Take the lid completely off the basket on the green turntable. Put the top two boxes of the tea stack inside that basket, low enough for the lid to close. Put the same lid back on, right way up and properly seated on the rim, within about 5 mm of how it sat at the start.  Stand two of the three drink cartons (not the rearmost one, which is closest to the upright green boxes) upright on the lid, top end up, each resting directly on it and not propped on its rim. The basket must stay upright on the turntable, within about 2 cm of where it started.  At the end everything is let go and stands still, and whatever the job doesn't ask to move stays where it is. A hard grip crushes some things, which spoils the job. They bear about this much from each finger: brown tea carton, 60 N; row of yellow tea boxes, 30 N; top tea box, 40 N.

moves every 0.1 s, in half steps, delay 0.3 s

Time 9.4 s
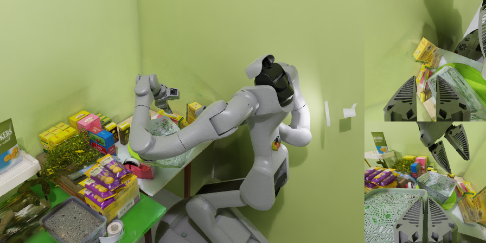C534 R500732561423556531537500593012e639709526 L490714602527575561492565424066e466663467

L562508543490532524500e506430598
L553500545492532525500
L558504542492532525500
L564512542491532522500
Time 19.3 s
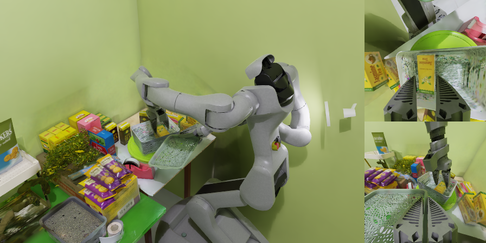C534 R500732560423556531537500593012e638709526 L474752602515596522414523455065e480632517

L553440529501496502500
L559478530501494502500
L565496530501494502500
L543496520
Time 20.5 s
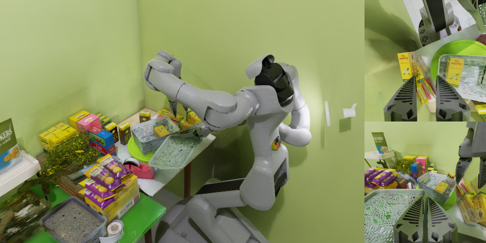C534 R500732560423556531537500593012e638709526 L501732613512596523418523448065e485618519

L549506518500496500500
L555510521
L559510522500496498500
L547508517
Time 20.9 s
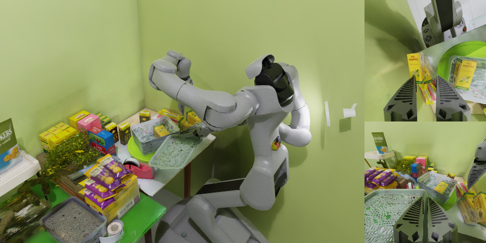C534 R500732560423556531537500593012e638709526 L512733618511596524419523446065e488619522

L532504512
L521512509
L513518507
L511518507
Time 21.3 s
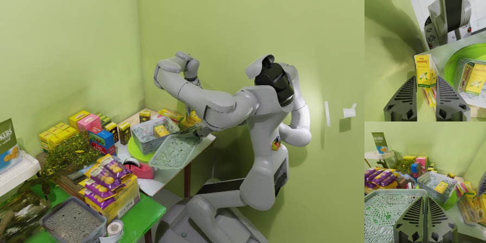C534 R500732560423556531537500593012e638709526 L521735621511596525420523444065e492621526

L507516506
L505512505
L503510505
L503510505
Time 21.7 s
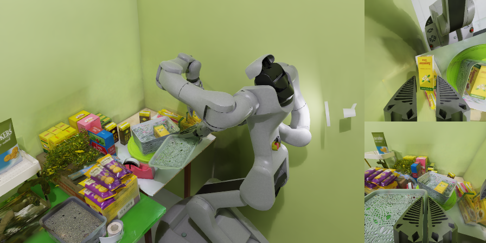C534 R500732560423556531537500593012e638709526 L523738622511596525421524444065e494622528

L503510505
L505510505
L503508503e498516501
L501504502e496514501
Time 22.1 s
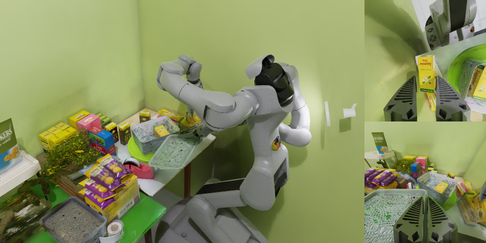C534 R500732560423556531537500593012e638709526 L524740623511596525421524444065e494624529

hold
hold
hold
hold
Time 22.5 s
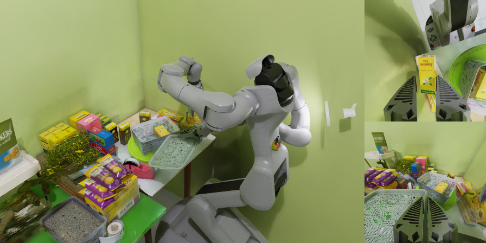C534 R500732560423556531537500593012e638709526 L525741623511596525420524444065e494626529

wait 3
L494510507500498500500
L490520516
L498528510
L506530501
L507528497
L506526499
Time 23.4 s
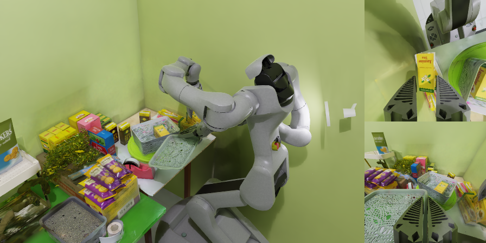C534 R500732560423556531537500593012e638709526 L522743626511596525421524443065e495628530

L504516499498500500495
L504506499498500500495e498512500
L505502497500502500494e494510499
L505504495500500500494
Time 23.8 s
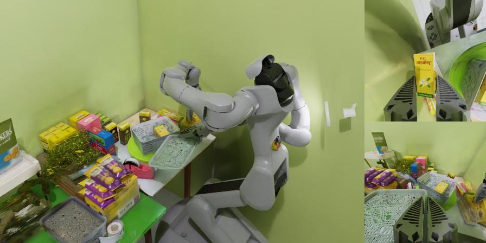C534 R500732560423556531537500593012e638709526 L523748626511596525421523443064e496631531

L502502499500500500494
L500500500500500500494
L502500499500500498494
L504500499500500498494
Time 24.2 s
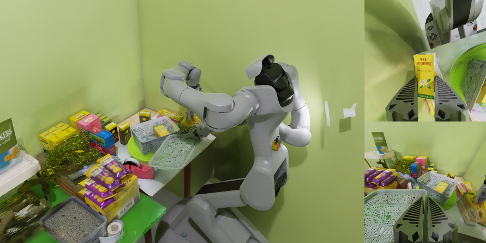C534 R500732560423556531537500593012e638709526 L523748626510596525421523443054e496632531

L502500500500500500494
L502500500500500500495
L502500500500500500495
L494472492500500500507
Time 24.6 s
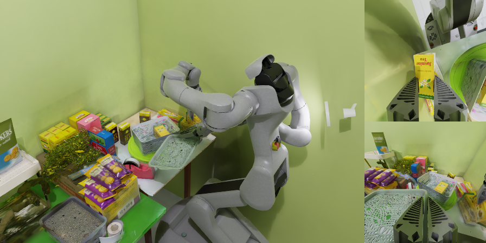C534 R500732560423556531537500593012e638709526 L523749626511596525421523443049e496632531

L489444485
L473410483
L461394481
L443426479501502502500
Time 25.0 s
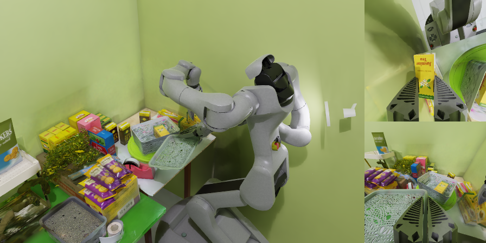C534 R500732560423556531537500593012e638709526 L523746624511596524421523443048e494630530

L430466473
L429484471500504502500
L449490482
L449496482500504502500
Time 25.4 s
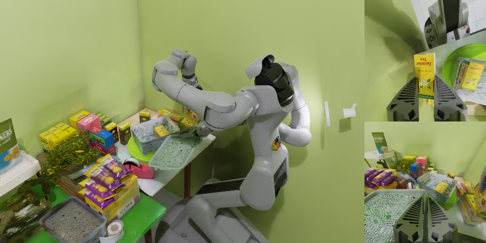C534 R500732560423556531537500593012e638709526 L516731620511596524421524444048e488621523

L436500475
L425502470500504502500
L447500481
L447500479501504502500
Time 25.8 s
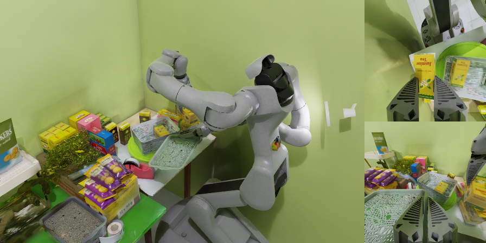C534 R500732560423556531537500593012e638709526 L506729615512597523419523446048e484620519

L438502473
L428504467500504502500
L448502477
L450504478498502500500
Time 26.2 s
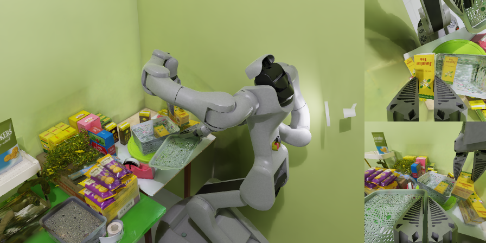C534 R500732560423556531537500593012e638709526 L494730610512596523418523448048e480620515

L438506473500504500500
L430506467500504502500
L454504477
L454504477500504500500
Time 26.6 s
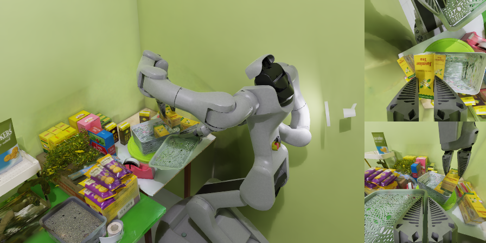C534 R500732560423556531537500593012e638709526 L483730605512597523416522450048e478621512

L446504475
L445506473498502500500
L458504478498502500500
L477504486
